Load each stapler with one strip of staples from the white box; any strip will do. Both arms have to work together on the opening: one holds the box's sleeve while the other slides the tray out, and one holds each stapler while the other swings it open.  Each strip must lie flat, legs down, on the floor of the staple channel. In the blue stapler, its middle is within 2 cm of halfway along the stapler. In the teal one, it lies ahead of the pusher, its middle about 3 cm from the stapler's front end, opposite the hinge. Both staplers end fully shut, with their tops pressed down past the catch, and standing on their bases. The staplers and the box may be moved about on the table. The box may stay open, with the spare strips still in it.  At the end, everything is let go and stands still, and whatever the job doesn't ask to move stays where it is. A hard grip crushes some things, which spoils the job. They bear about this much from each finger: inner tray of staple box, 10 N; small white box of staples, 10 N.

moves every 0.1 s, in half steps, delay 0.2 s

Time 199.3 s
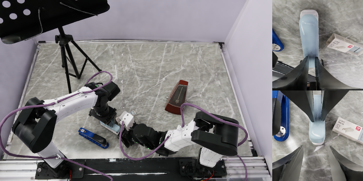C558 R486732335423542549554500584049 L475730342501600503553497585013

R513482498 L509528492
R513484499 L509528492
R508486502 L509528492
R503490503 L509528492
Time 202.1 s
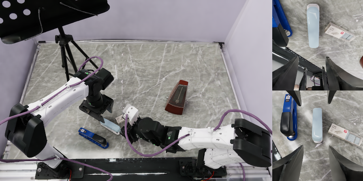C558 R490714333424541549554500584049 L469712343500600502552498586052

R496500499 L481470494502506499500
L483470495
L482470497
L480472496
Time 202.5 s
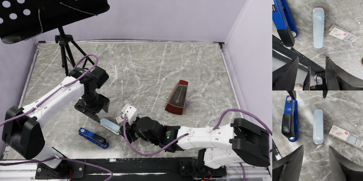C558 R489713333423542549554500584049 L466710343500600501552499585052

L485474496
L491476495
L495480496
L497482497
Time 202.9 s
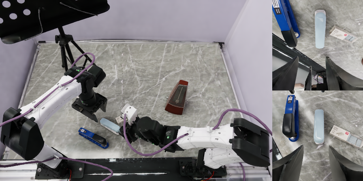C558 R488713333423542548553500585049 L463709343500600501553500585052

L499482498
L498482499
L498482499
L498488499
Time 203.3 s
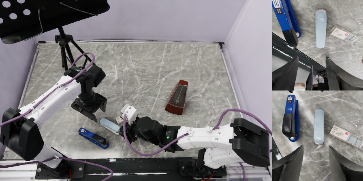C558 R488713333423542548553500585049 L463708342500600501553499585052

L499496498
hold
hold
hold
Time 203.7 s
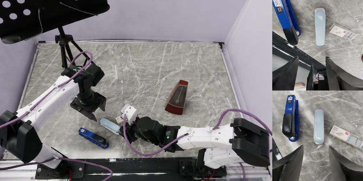C558 R488713333423542548553500585049 L463706342501600503554497584052

hold
hold
hold
hold
